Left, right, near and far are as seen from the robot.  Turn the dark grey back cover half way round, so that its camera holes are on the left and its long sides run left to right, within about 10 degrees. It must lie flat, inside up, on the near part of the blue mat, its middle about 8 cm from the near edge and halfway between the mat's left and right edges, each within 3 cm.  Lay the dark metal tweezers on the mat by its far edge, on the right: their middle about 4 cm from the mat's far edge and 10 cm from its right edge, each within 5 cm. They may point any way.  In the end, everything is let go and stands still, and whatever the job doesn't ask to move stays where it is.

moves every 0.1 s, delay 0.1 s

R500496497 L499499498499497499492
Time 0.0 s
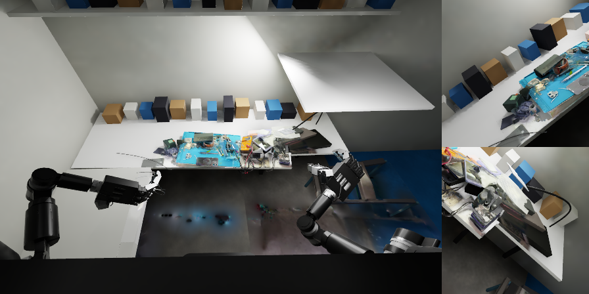C551 R614682377479576562403489480114e611641268 L395689362469532589595502532114e381641270 E500552

R501494491 L498500493498495497492
R502486482 L498497488497490494500
R503477475 L496494483496485491500
R504468467 L496491479495479488500
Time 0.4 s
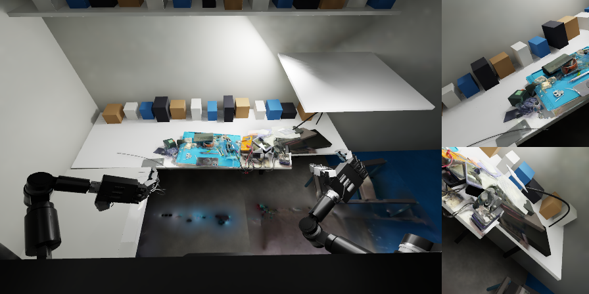C551 R614675371479576562403489480114e617640262 L394687359459538583588495546107e387641265 E500552

R504462461 L496489475494475485500
R504460457 L497488474494474484492e524499462
R505459457 L497489474494474485492e522497459
R505458457 L496488474494474485500
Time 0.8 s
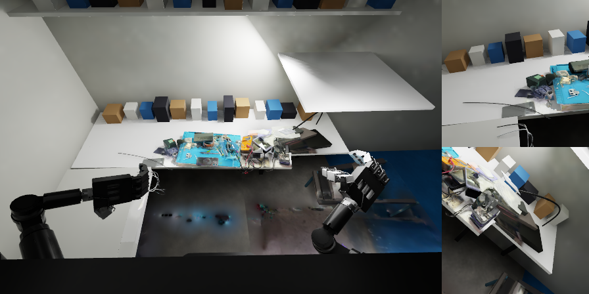C551 R616657355479576562403489480114e629636248 L393681349442556558561483577098e400641253 E500552

R504459457 L495488474494473484500
R504459457 L496488474494473485491e531488466
R505458457 L497489474494474485491e526485463
R504459458 L495489474494474485500
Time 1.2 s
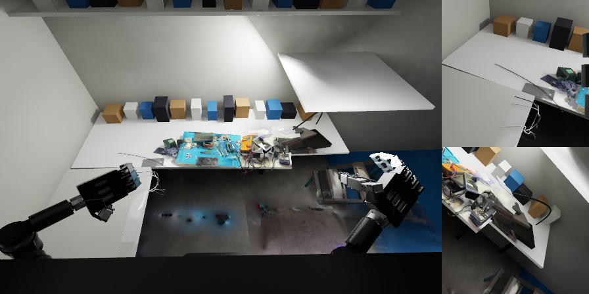C551 R618638337479576562403489480114e639629236 L392675338440575528520480596089e414636239 E500552

R504460459 L496488474494473484500
R504467466 L496488474494473485493e525476464
R503474472 L496489474494474485493e518473459
R502483481 L496492478495478487500
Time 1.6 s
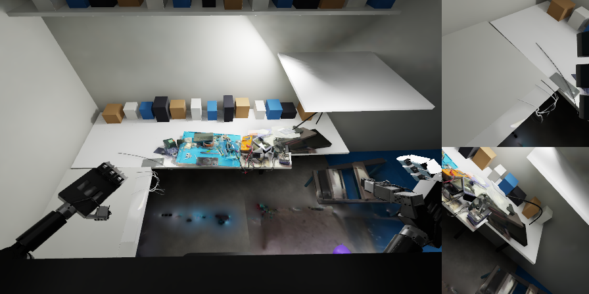C551 R619623324479575562403489480114e644623229 L390669329452588502480487597080e424628227 E500552

R501491488 L496493481495482490500
R501497493 L497497486496489494500e486482466
R501501497 L498500490498493497500e488489478
R501502499 L499501494499497498500
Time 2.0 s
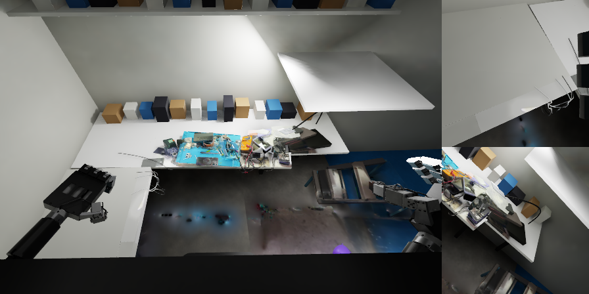C551 R620619320479575562403489480114e646621226 L389666323467593487456497590081e423619212 E500552

R500502499 L499502497
R500502498 L500502499
R501502498 L500503498
L500503498
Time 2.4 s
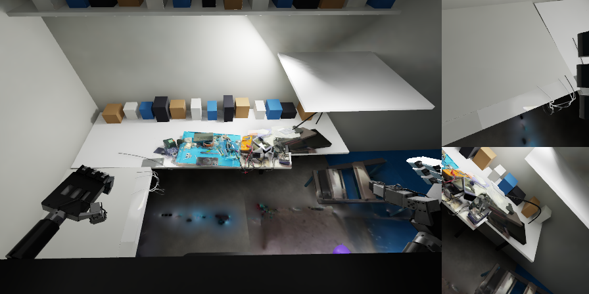C551 R620619320479575562403489480114e646620226 L389665322468594487455498589081e422618210 E500552

L500502499
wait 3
B505498500
B509496498
B514494497
B517492496
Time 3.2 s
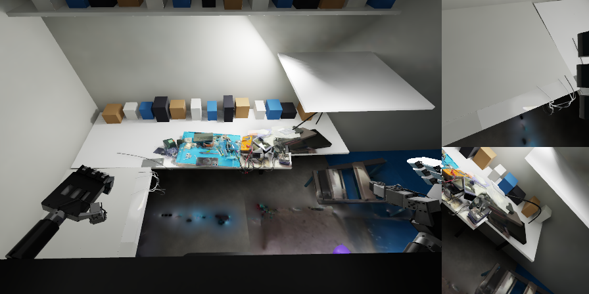C551 R620619319479576562403489480114e646620226 L389665322468594487455497589081e422618210 E500552

B517492496
B517491496
B517492495
B517492495
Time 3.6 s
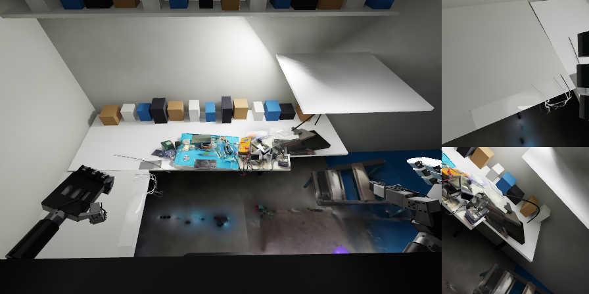C551 R620619319479576562403489480114e646620226 L389665322468594487455497589081e422618210 E500552

B518492495
B518492495
B518491495
B518491495
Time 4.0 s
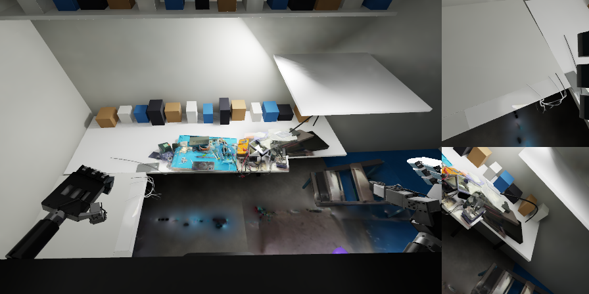C551 R620619319479576562403489480114e646620226 L389665322468594487455497589081e422618209 E500552

B518491495
B518492495
B518492495
B517492495
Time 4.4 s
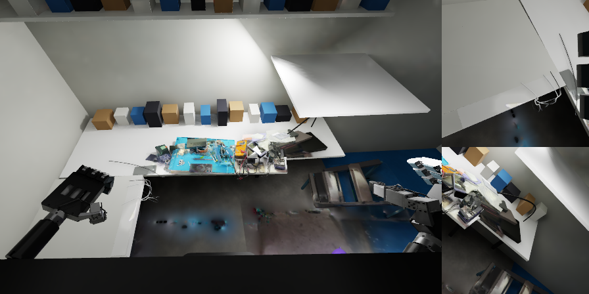C551 R620619319479576562403489480114e646620226 L389665322468594487455497589081e422618209 E500552

B517492495
B517492495
B517492495
B518491495
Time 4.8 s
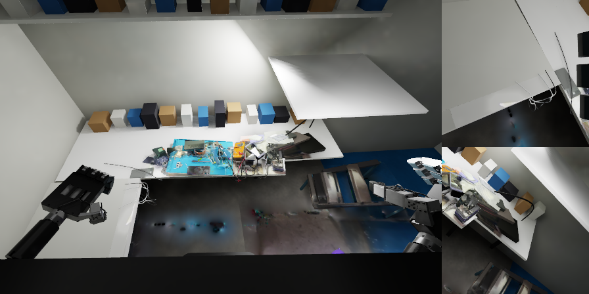C551 R620619319479576562403489480114e646620226 L389665322468594487455497589081e422618210 E500552

B518491495
B518491495
B518492495
B518492495
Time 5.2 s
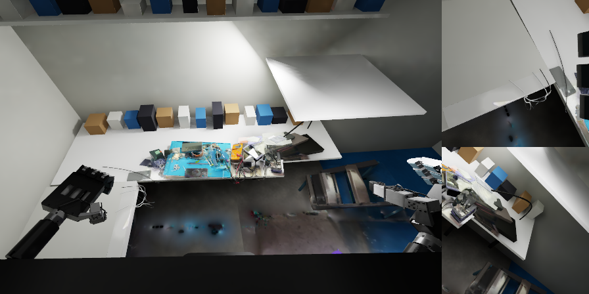C551 R620619319479576562403489480114e646620226 L389665322468594487455497589081e422618209 E500552

B517492495
B517492496
B517492496
B518492495
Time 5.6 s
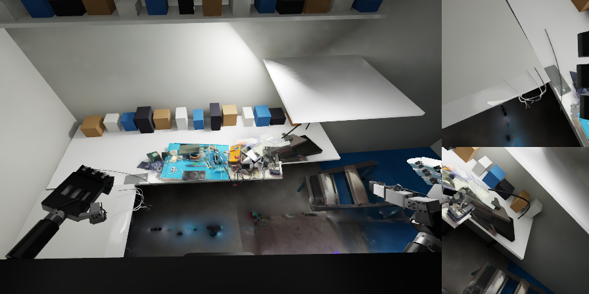C551 R620619319479576562403489480114e646620226 L389665322468594487455497589081e422618210 E500552

B518491495
B518491495
B518491495
B518492495
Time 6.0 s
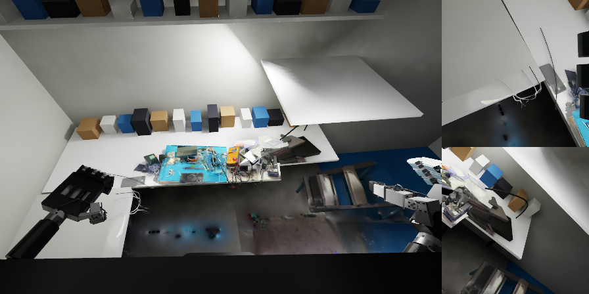C551 R620619319479576562403489480114e646620226 L389665322468594487455497589081e422618209 E500552

B518492495
B517492495
B517492495
B517492495
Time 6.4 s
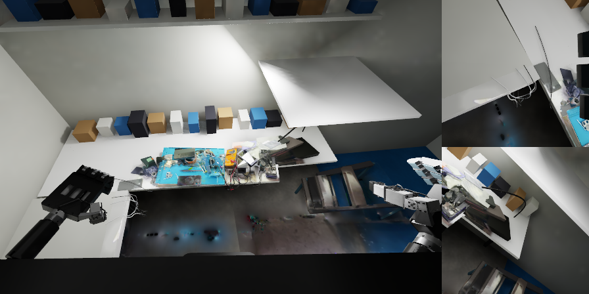C551 R620619319479576562403489480114e646620226 L389665322468594487455497589081e422618210 E500552

B518492495
B518492495
B518491495
B518491495
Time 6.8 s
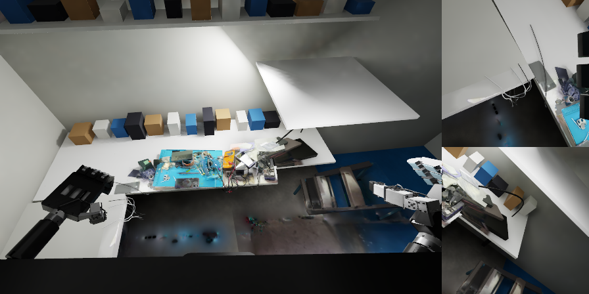C551 R620619319479576562403489480114e646620226 L389665322468594487455497589081e422618209 E500552

B517491495
B517492495
B517492495
B518492495
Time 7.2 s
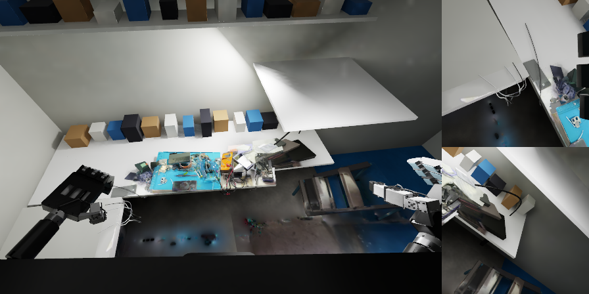C551 R620619319479576562403489480114e646620226 L389665322468594487455497589081e422618210 E500552

B518492495
B518492495
B518492495
B518492495
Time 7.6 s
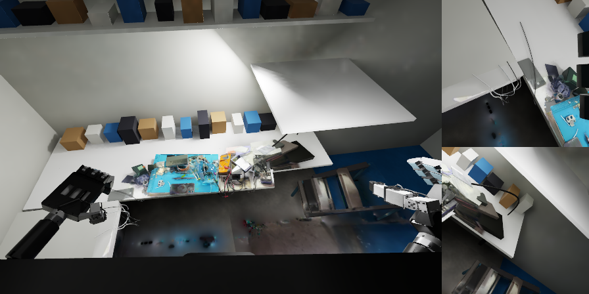C551 R620619319479576562403489480114e646620226 L389666322468594487455497589081e422618209 E500552

B518492495
B518491495
B517491495
B517491495
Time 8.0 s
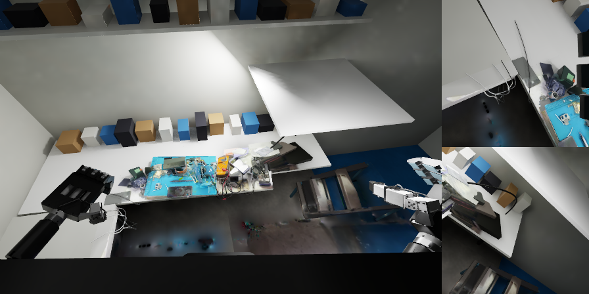C551 R620619319479576562403489480114e646620226 L389666322468594487455497589081e422618209 E500552

B517492495
B518492495
B518492495
B518492495
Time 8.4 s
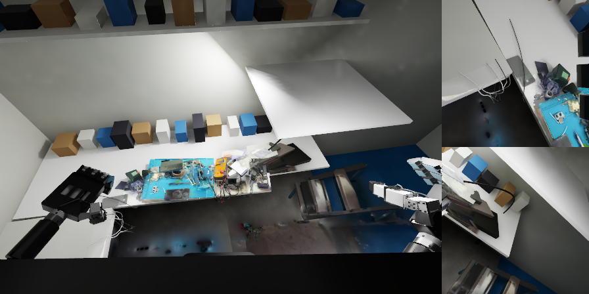C551 R620619319479576562403489480114e646620226 L389665322468594487455497589081e422618209 E500552

B518492495
B517492495
B517492495
B517492495
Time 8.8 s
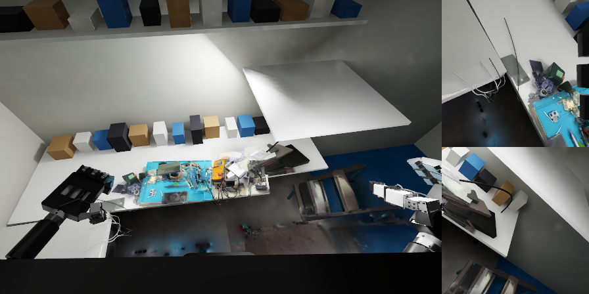C551 R620619319479576562403489480114e646620226 L389666322468594487455497589081e422618209 E500552

B518492495
B518492495
B518491495
B518491495
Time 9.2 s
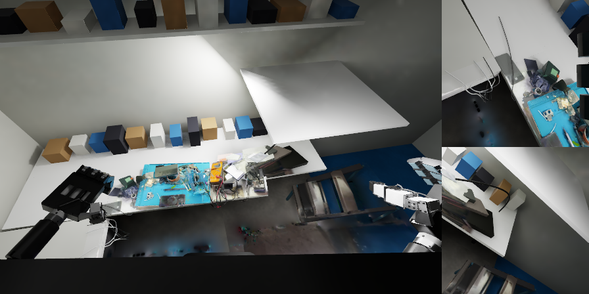C551 R620619319479576562403489480114e646620226 L389666322468594487455497589081e422618209 E500552

B518491495
B518492495
B518492495
B517492495
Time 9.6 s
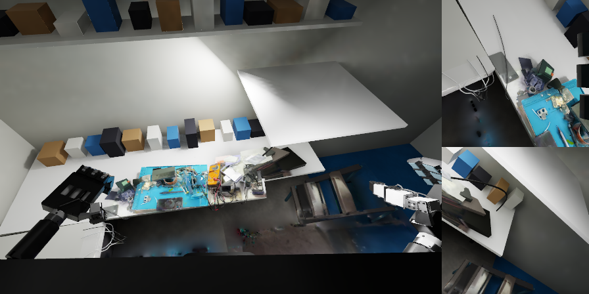C551 R620619319479576562403489480114e646620226 L389666322468594487455497589081e422618209 E500552

B517492495
B517492495
B518492495
B518492495
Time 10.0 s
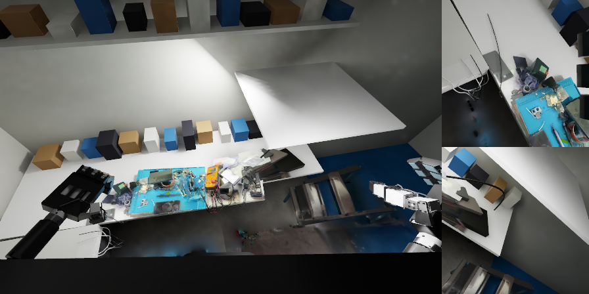C551 R620619319479576562403489480114e646620226 L389666322468594487455497589081e422618209 E500552

B518492496
B518492496
B518492495
B518492495
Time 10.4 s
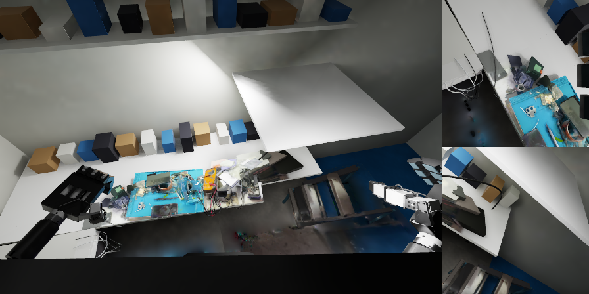C551 R620619319479576562403489480114e646620226 L389666322468594487455497589081e422618209 E500552

B517492495
B517491495
B517491495
B518492495
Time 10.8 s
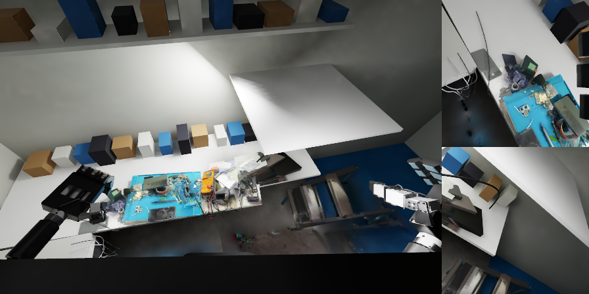C551 R620619319479576562403489480114e646620226 L389666322468594487455497589081e422618210 E500552

B518492495
B518492495
B518492495
B518492495
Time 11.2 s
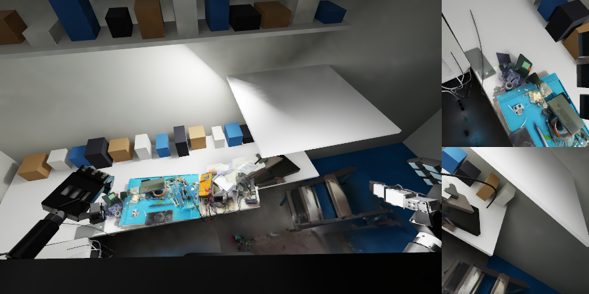C551 R620619319479576562403489480114e646620226 L389666322468594487455497589081e422618209 E500552

B518492495
B518492495
B518492495
B517492495
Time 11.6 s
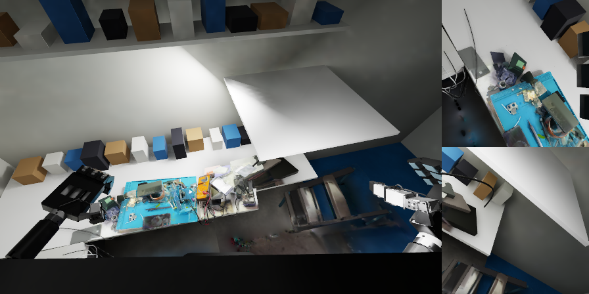C551 R620619319479576562403489480114e646620226 L389666322468594487455497589081e422618209 E500552

B517491495
B517491495
B518492495
B518492495
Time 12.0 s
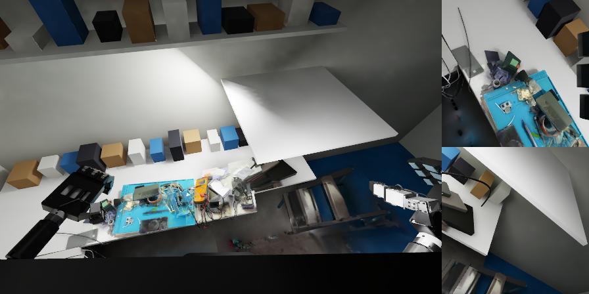C551 R620619319479576562403489480114e646620226 L389666322468594487455497589081e422618210 E500552

B518492495
B518492495
B518492495
B518492495
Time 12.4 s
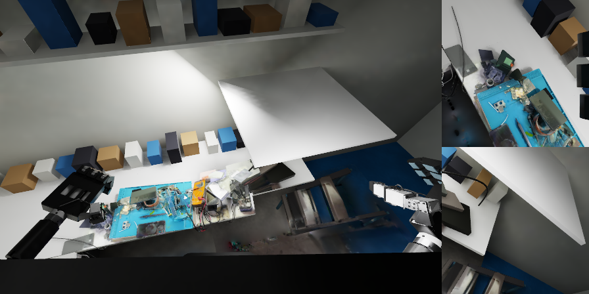C551 R620619319479576562403489480114e646620226 L389666322468594487455497589081e422618209 E500552

B518492495
B518492495
B513494497
B508496498
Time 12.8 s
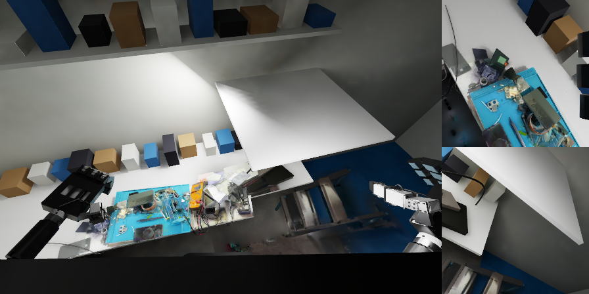C551 R620619319479576562403489480114e646620225 L389666322468594487455497589081e422618209 E500552

hold
hold
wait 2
R500506500e500507500 L500507500e500507500
R500513500e500514500 L500514500e500514500
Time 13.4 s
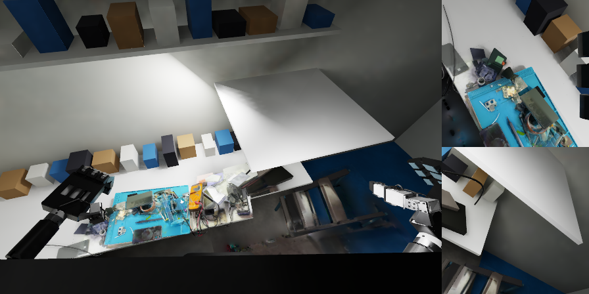C551 R620619319479576562403489481114e646621226 L390665322468594487455498589081e422618209 E500552

R500518500e500516500 L499519500e500516500
R500517500e499519499 L500517500e500519500
R500518500e499520500 L500518500e500520500
R499518500e500518500 L500517500e500518500
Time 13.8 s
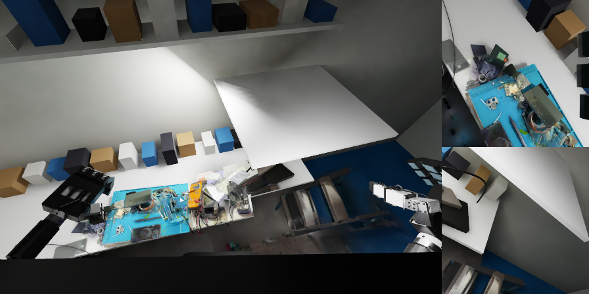C551 R620619319479576562403489480114e646620226 L389666322468594486455498589081e422618209 E500552

R500518500e500518500 L500517500e500517500
R500517500e500518500 L500518500e500518500
R500517500e500518500 L500518500e500517500
R500518500e500517500 L500517500e500517500
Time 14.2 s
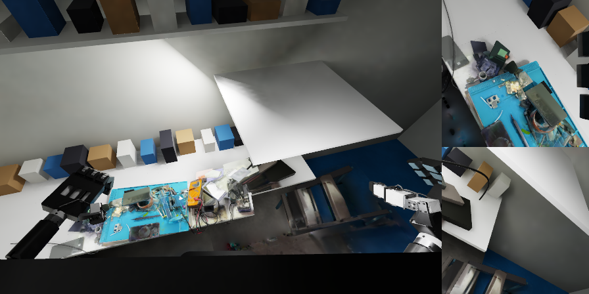C551 R620619319479576562403489480114e646620226 L389666322468594486455498589081e422618209 E500552

R500518500e500518500 L500518500e500517500
R500517500e500518500 L500518500e500518500
R500517500e500518500 L500517500e500517500
R500518500e500518500 L500517500e500517500
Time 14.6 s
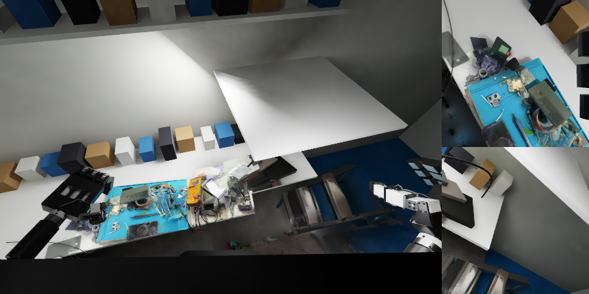C551 R620619319479576562403489480114e646620226 L389666322468594486455498589081e422618209 E500552

R500518500e500518500 L500518500e500517500
R500517500e500518500 L500518500e500518500
R500517500e500518500 L500517500e500518500
R500518500e500518500 L500518500e500517500
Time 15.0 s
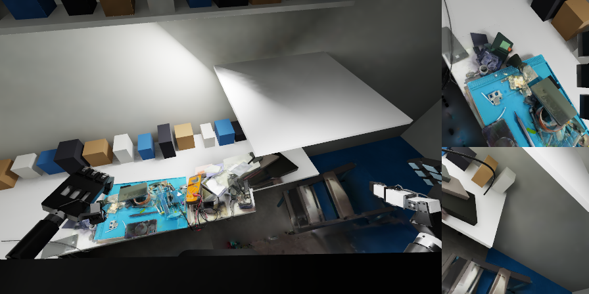C551 R620619319479576562403489480114e646620226 L389666322468594486455498589081e422618209 E500552

R500518500e500517500 L501518500e500517500
R500518500e500517500 L500517500e500517500
R500518500e500518500 L500517500e500518500
R500517501e500518500 L500518500e500518500
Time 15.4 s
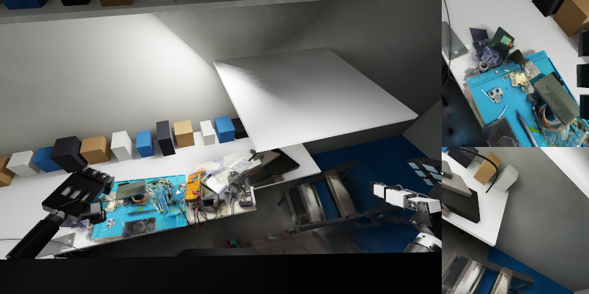C551 R620619319479576562403489480114e646620226 L389666322468594486455498589081e422618209 E500552

R500517501e500518500 L500518500e500518500
R500518500e500517500 L500517500e500517500
R500518500e500517500 L500517500e500518500
R500517500e500517500 L500518500e500518500
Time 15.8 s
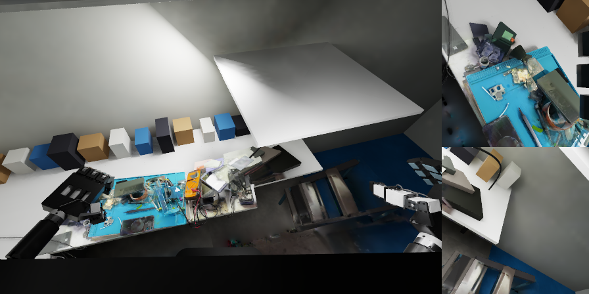C551 R620619319479576562403489480114e646620226 L389666322468594486455498589081e422618209 E500552

R500517500e500518500 L500518500e500518500
R500518500e500517500 L500517500e500518500
R500518500e500517500 L500518500e500518500
R500518500e500517500 L500518500e500518500
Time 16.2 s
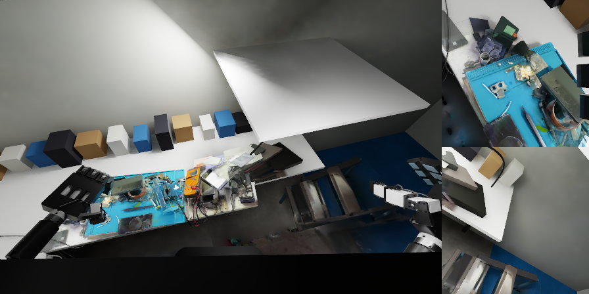C551 R620619319479576562403489480114e646620226 L389666322468594486455498589081e422618209 E500552

R500518500e500518500 L500517500e500518500
R500517500e500517500 L500517500e500518500
R500517500e500517500 L500518500e500517500
R500517500e500517500 L500518500e500518500
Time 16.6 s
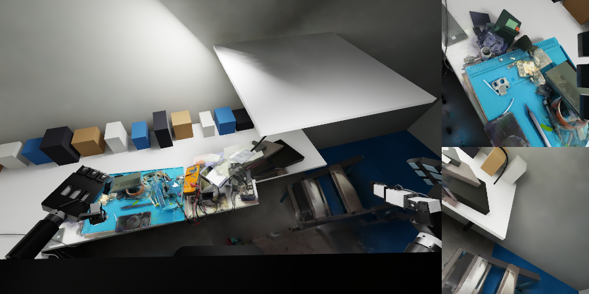C551 R620619319479576562403489480114e646620226 L389666322468594486455498589081e422618209 E500552

R500518500e500518500 L500518500e500518500
R500518500e500518501 L500517501e500518501
R500518500e500517500 L500517501e500518501
R500517500e500517500 L500518500e500517500
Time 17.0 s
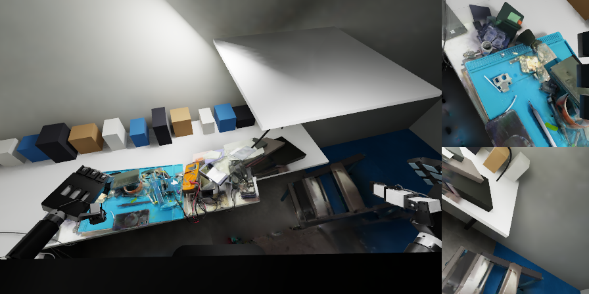C551 R620619319479576562403489480114e646620226 L389666322468594486455498589081e422618209 E500552

R500517500e500518500 L500518500e500517500
R500518500e500518500 L500517500e500518500
R500518500e500518500 L500517500e500518500
R500517500e500518500 L500518500e500517500
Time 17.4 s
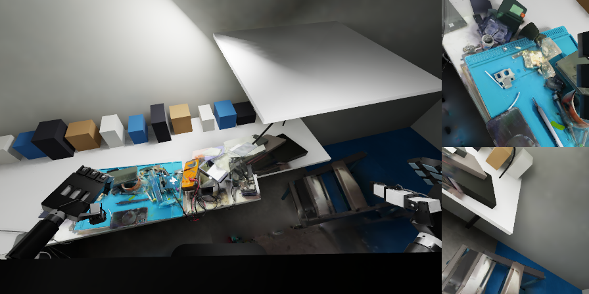C551 R620619319479576562403489480114e646620226 L389666322468594486455498589081e422618209 E500552

R500517500e500517500 L500518500e500517500
R500518500e500518500 L500517500e500517500
R500518500e500518500 L500517500e500518500
R500518500e500518500 L500518500e500518500
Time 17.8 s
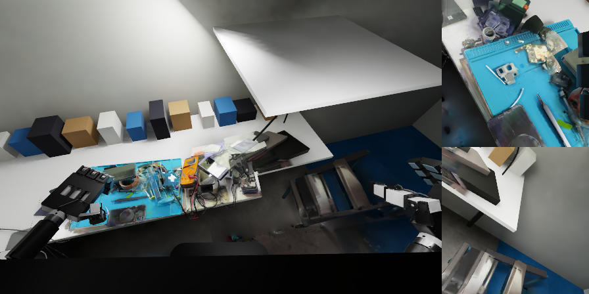C551 R620619319479576562403489480114e646620226 L389666322468594486455498589081e422618209 E500552

R500518500e500518500 L500518500e500518500
R500517500e500517500 L500518500e500517500
R500517500e500517500 L500518500e500517500
R500518500e500518500 L501517500e500517500
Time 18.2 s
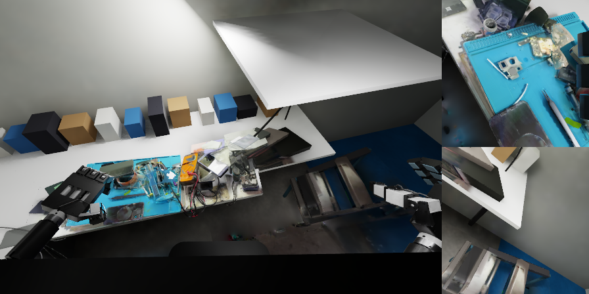C551 R620619319479576562403489480114e646620226 L389666322468594486455498589081e422618209 E500552

R500518500e500518500 L500517500e500518500
R500517500e500518500 L500518500e500518500
R500517500e500518500 L500518500e500518500
R500512500e500511500 L500512500e500512500
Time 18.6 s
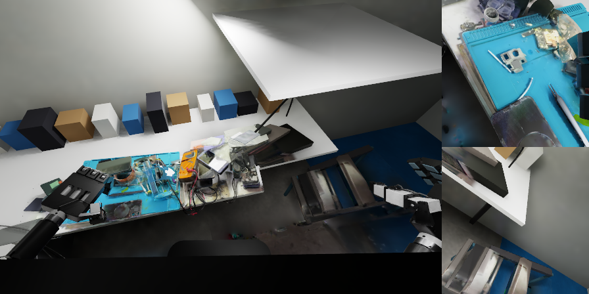C551 R620619319479576562403489480114e646620226 L389666322468594486455498589081e422617209 E500552

R500506500e500505500 L500506500e500505500
R500503500e500503500 L500502500e500503500
R500503500e500504500 L500502500e500504500
R500503500e500505500 L500503500e500505500
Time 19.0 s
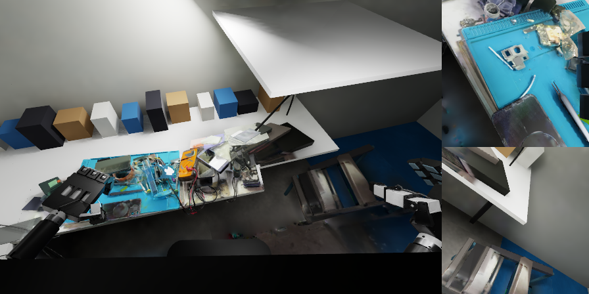C551 R620620319479576562403489480114e646620226 L389666322468594486455498589081e422618209 E500552

R500503500e499506499 L500503500e500506500
R500503500e500504499 L500504500e500505500
R500502500e500503500 L500503500e500504500
R500503500e500504500 L500502500e500505500
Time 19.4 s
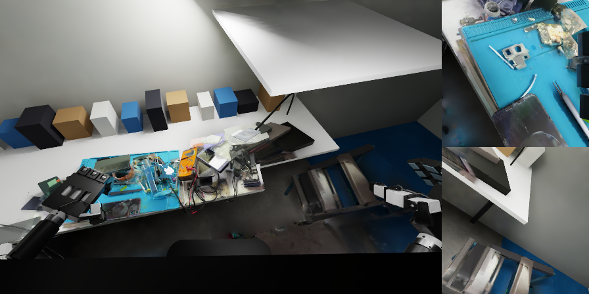C551 R620620319479576562403489480114e646620226 L389666321468594486455498589081e422618209 E500552

R499503500e499505499 L500503500e499505500
R499503500e500504500 L500504500e499504500
R500503500e500503500 L500502500e500503500
R500503500e500504500 L500502500e500505500
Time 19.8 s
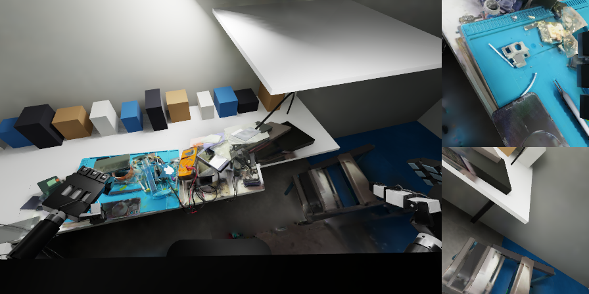C551 R620620319479576562403489480114e646621226 L389666322468594486455498589081e422618209 E500552

R500503500e500505500 L500503501e500505500
R500502500e500502500 L500503500e500503500
Re500501500 Le500501500
Re500501500 Le500501500
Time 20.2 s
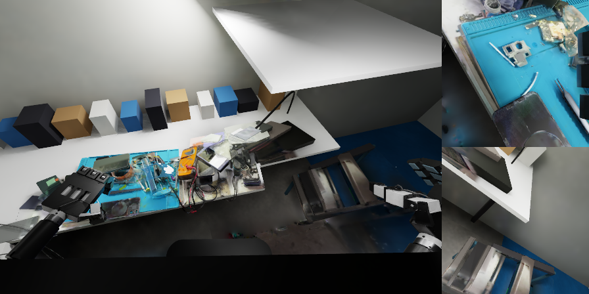C551 R620620319479576562403489481114e646620226 L389666322468594486455498589081e422618209 E500552

Re500501500 Le499502500
Re500501500 Le499502500
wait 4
L497502497499499501500
L495504494
L490508487499497503500e493489484
L485511481499495504500e492482478
